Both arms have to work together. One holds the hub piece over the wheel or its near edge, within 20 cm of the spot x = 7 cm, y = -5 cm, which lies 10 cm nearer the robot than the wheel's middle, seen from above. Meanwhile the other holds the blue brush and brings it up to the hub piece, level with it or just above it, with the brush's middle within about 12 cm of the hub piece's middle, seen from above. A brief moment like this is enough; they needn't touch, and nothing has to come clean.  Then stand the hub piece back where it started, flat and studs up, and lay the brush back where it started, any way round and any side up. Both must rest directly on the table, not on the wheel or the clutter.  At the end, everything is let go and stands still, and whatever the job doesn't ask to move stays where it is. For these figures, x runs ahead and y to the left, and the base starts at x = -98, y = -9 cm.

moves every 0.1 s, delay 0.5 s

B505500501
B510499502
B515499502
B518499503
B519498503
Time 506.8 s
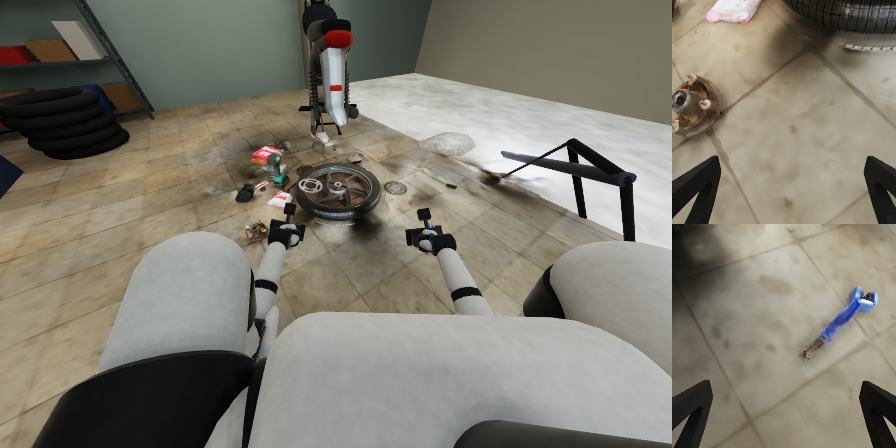C547 R590657380514567573598480499089e575603264 L449655386489565575597522496089e455603268

B519498503
B519498503
B519498503
B519498503
B519498503
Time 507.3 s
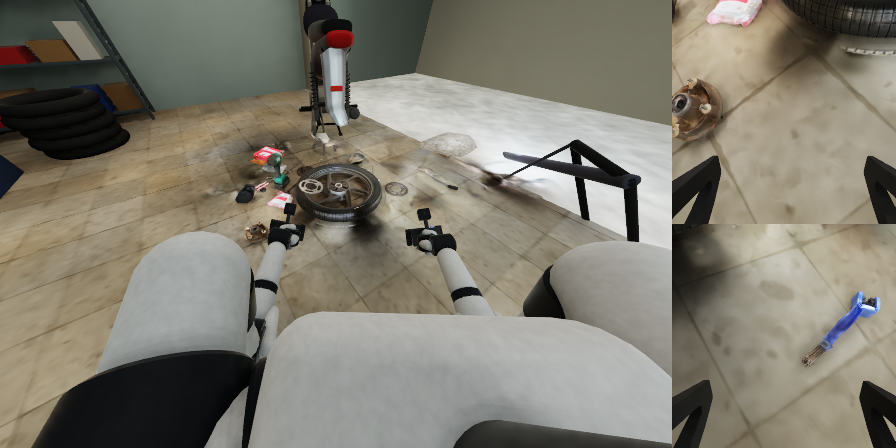C548 R591658382514567573598480499090e577605266 L450656388489565575597522496089e457605270

B518497503
B518497503
B518497502
B519498502
B519498503
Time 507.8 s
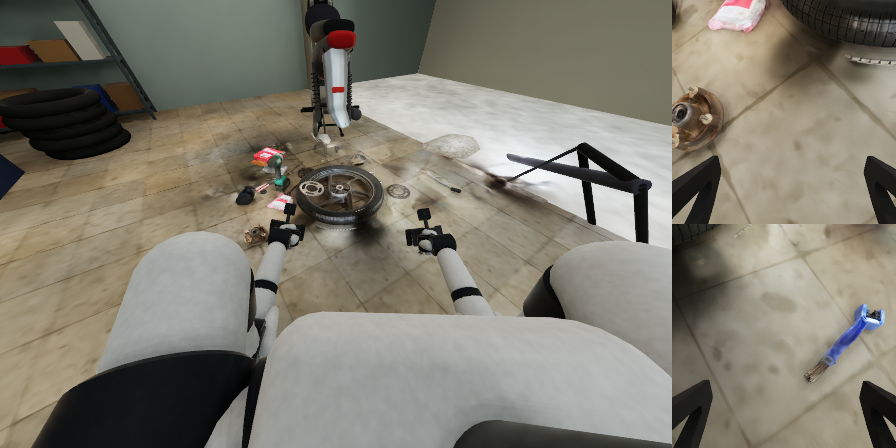C548 R593660380513567573598480501090e580606263 L452657384488565575598522497089e460606266

B519498503
B519498503
B519497503
B519497503
B519497503
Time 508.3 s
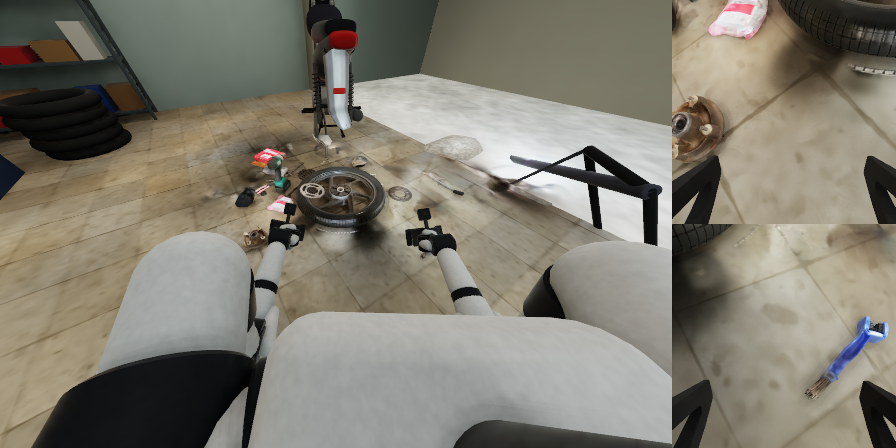C546 R592655380515567573598480499090e578601263 L451653386489565575597522495089e457601268

B519498503
B519498503
B519498503
B519498503
B519497503
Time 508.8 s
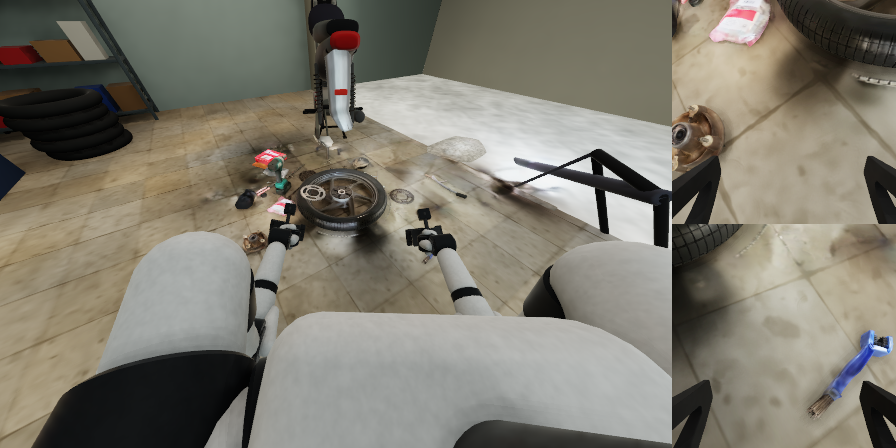C548 R592659386513567573598480501090e580605270 L451656389487565575598522498089e460605271

B518497503
B518497503
B518498503
B519498503
B519498503
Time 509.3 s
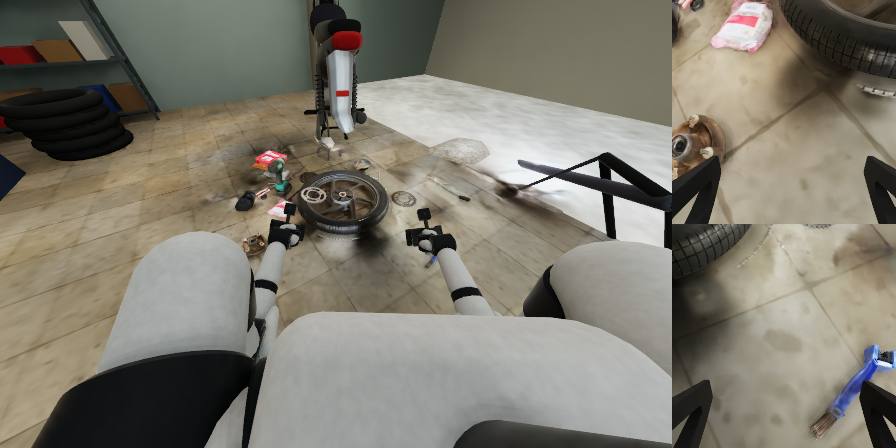C547 R586660382514567573598480499090e572606265 L445657388489565575597522496089e452606270

B519498503
B519497503
B519497503
B519497503
B519497503
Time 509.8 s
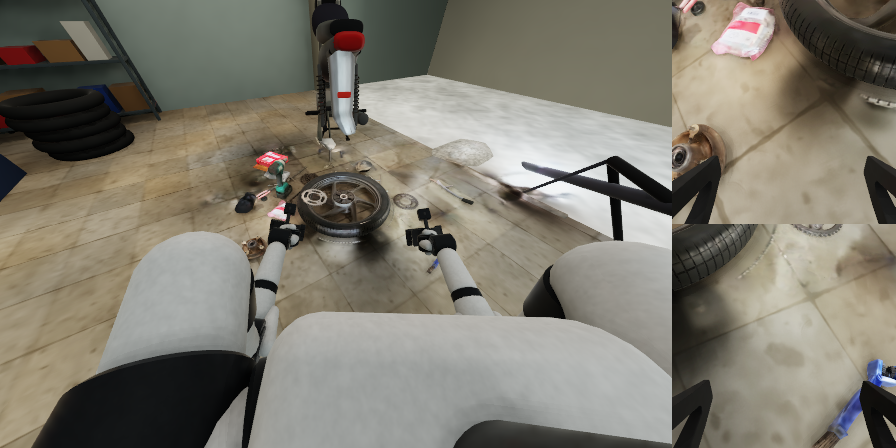C548 R587660379514567573598480500090e574606263 L446658384488565575598522497089e454606266

B519498502
B519498503
B519498503
B519498503
B518498503
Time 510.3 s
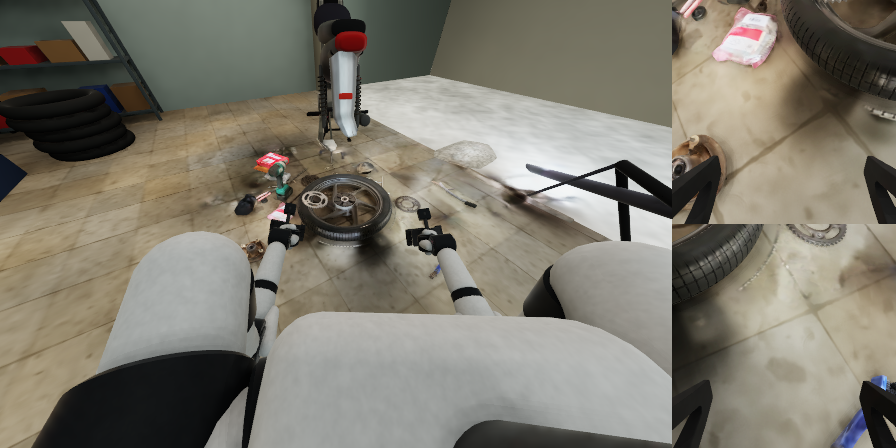C547 R590656383514567573598480499090e576602266 L450653388489565575597522496089e456602271

B518497503
B518497503
B519497503
B519498503
B519498503
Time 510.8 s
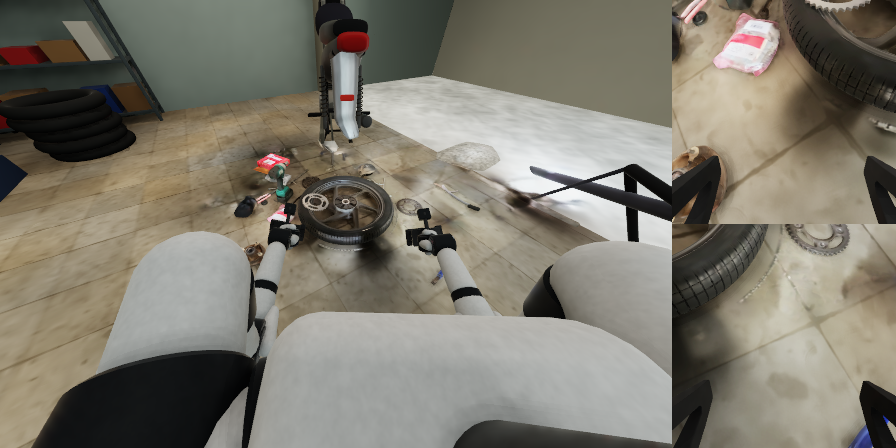C547 R590659383514567573598480500090e576605266 L449657389489565575598522496089e456605271

B519498503
B519498503
B519498503
B519498503
B519498503
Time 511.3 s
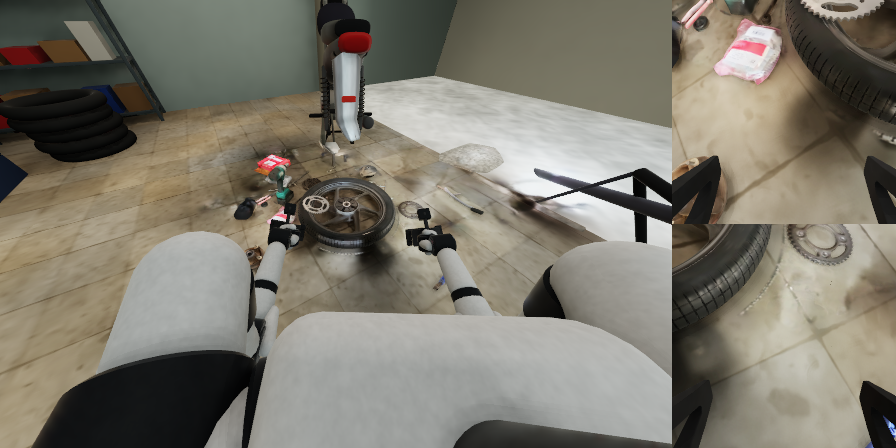C547 R591658383514567573598480500090e577604267 L450655389488565575598522496089e457604271

B519498503
B518498503
B518498503
B518498503
B519498503
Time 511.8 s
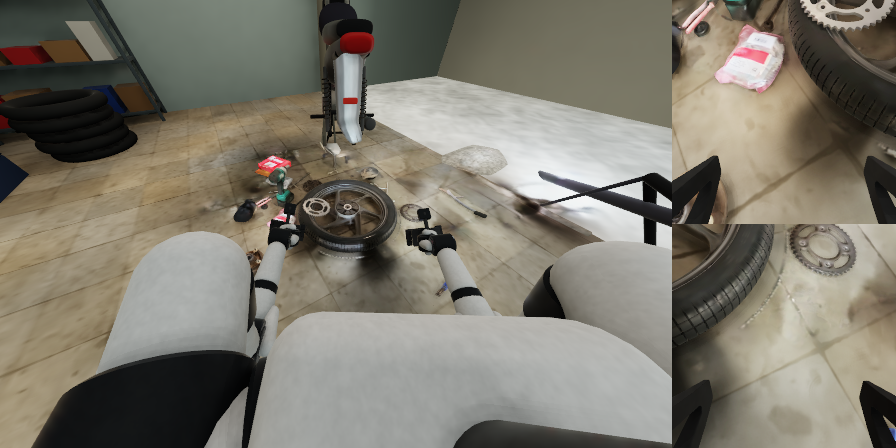C548 R589658384514567573598480500090e576604268 L448655389488565575598522496089e456604271

B519498503
B519498502
B519498502
B519498503
B519498503
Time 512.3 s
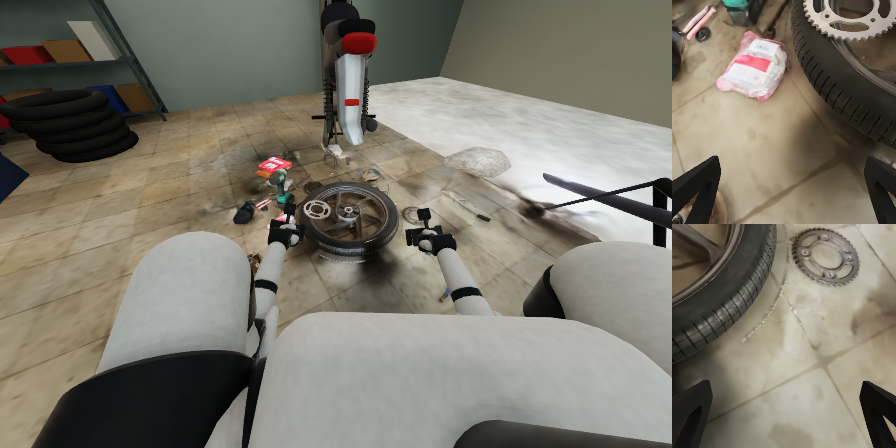C548 R591664380514567573598480500090e577610264 L450661385488565575598522496089e457610268

B519498503
B519498503
B519498503
B519498503
B519498503
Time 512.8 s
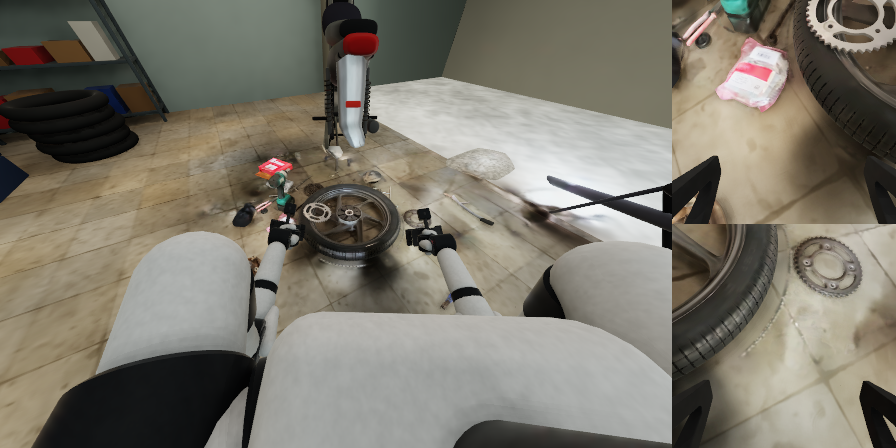C547 R589659381514567573598480500090e575605264 L448656386488565575598522496089e455605268

B518499503
B518499503
B518499503
B519499503
B519499503
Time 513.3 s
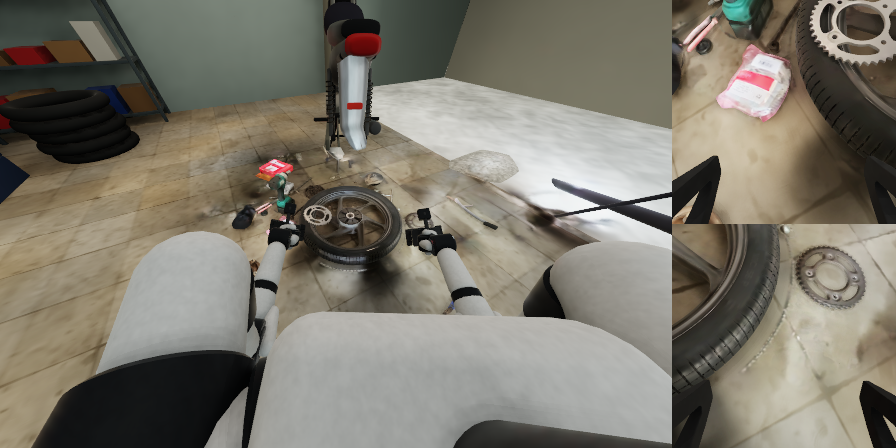C547 R597657382514567573598480500090e583603265 L456654386488565575598522497089e463603269

B519499503
B519499503
B519499503
B519500503
B519500503
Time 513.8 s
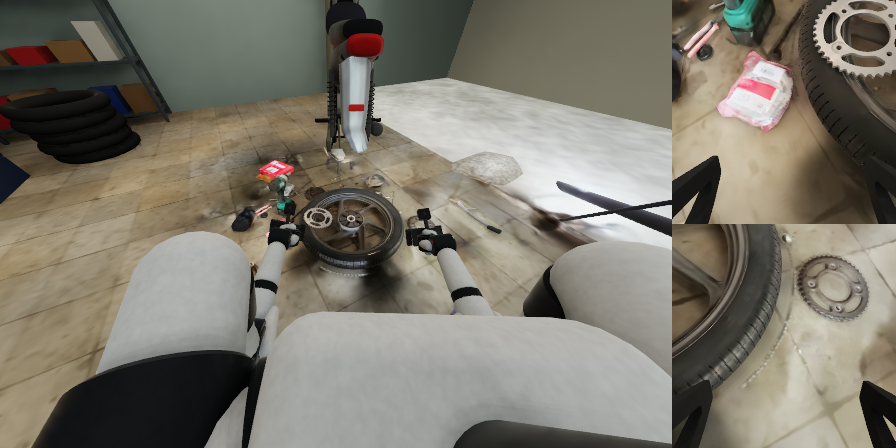C547 R591660382514567573598480500090e578606266 L450657387488565575598522497089e457606269

B519500503
B519500503
B519499503
B519499503
B519499503
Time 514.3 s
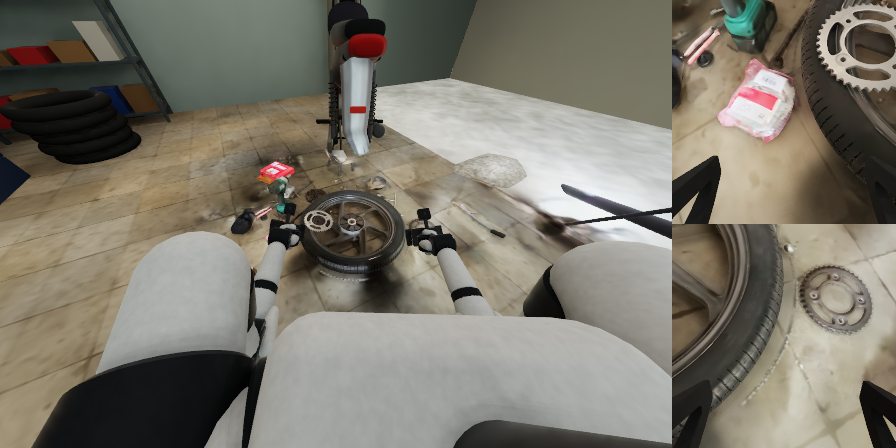C547 R588657383514567573598480499090e574603267 L447654389489565575597522496089e454603271

B519500502
B519500503
B519500503
B519500503
B519500503
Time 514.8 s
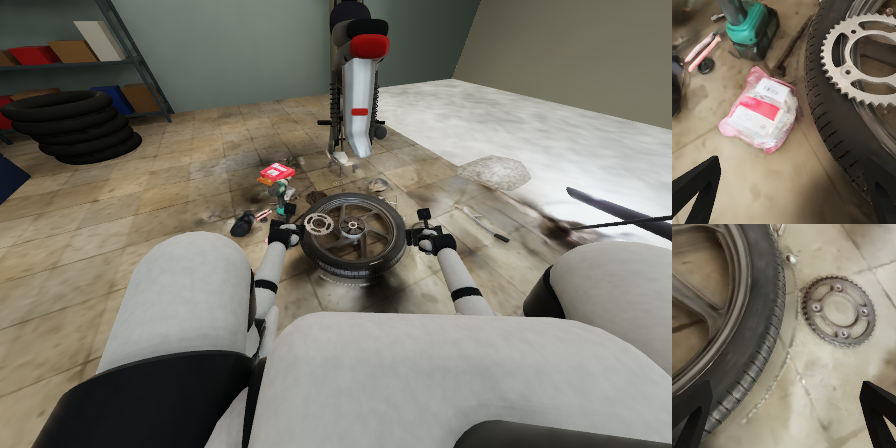C547 R592655383514567573598480499090e577601267 L451652389489565575597522496089e457601271

B519500503
B519500503
B519499503
B519499503
B519499503
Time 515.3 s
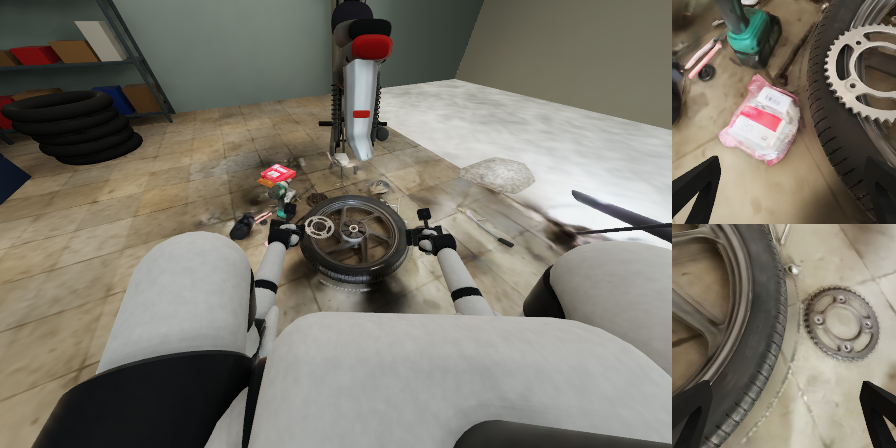C547 R589657384514567573598480500090e576603267 L448655388488565575598522497089e455603271

B514500502
B509501501
hold
hold
hold
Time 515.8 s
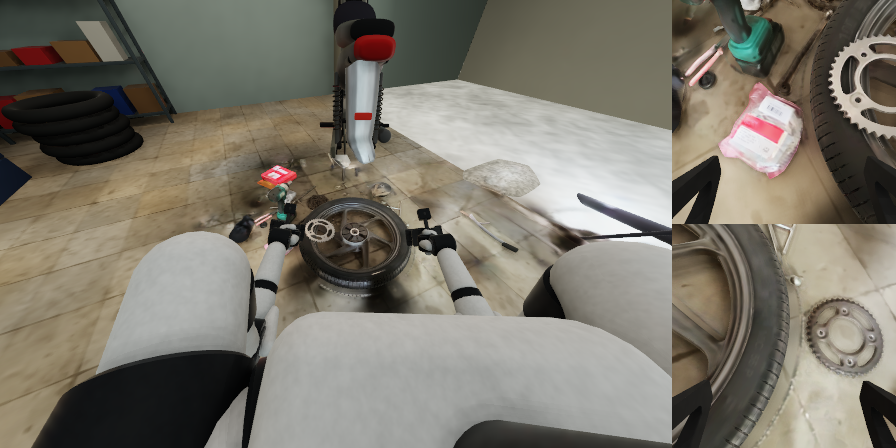C547 R591656383514567573598480500090e577602266 L450653389489565575598522496089e456602271

R506503488499502501460 L494503491499498499482
R512506475498505502460 L488505482498496498482
R518510466497507503475 L483508475497495497492
R519513463497507502495 L482511472496495497500
R517511464497507502500 L483509473497496498500
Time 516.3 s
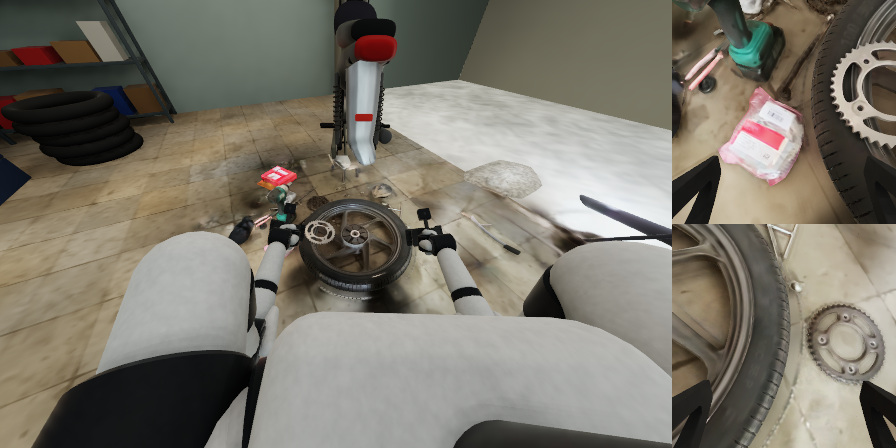C548 R590660380514567573598480500090e577606263 L450657385488565575598522497089e457606267

R510507476498504502500 L490505483498497499500e505506487
R511506477498504502500 L490506482498497498500e507506487
R514507471498506502500e490507479 L489506480498496497500
R518507467498507502500e488507476 L485508475497495497500
R507511475497504503500 L492507482497497497500
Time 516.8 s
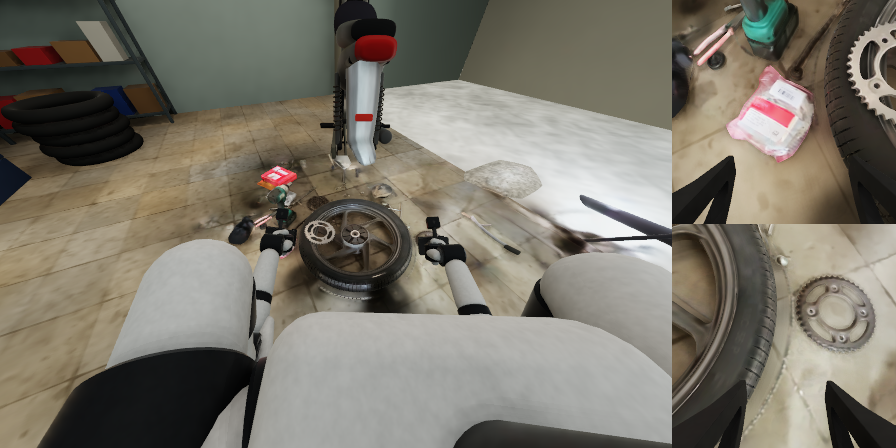C548 R596662368517569570598484492047e577609254 L443659377486568572598518502071e456608261

R506509477497503503500 L493506483498498497500
R512505474498505503500 L489505480498497497500
R516505468499506503500 L483508474497495497500
R507510475498504503500 L491508482497497497500
R507510475497504503500 L492506483498498497500
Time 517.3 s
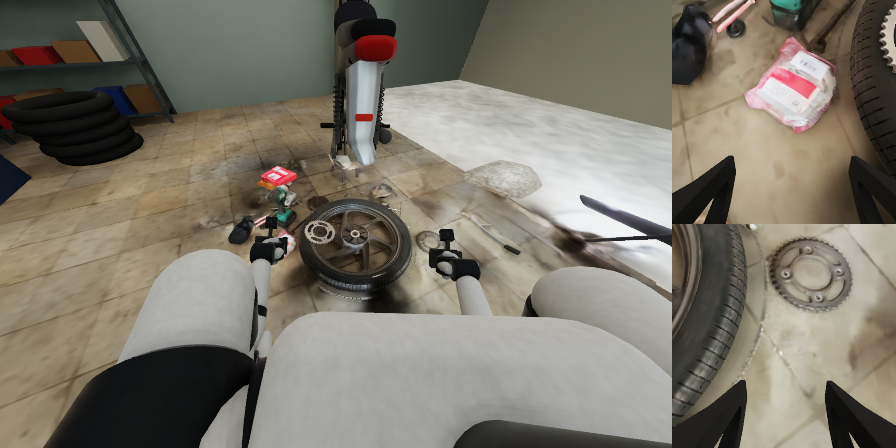C548 R603666354522572566598486483047e574612243 L435662367482571568598517509071e457611253

R510506473498505504500 L489505480498497497500
R516505469498506503500 L484507474497496498500
R507509476498504503500 L493507482497498498500
R506508477498504503500 L492506483498497497500
R510507474499505504500 L488506480498496496500
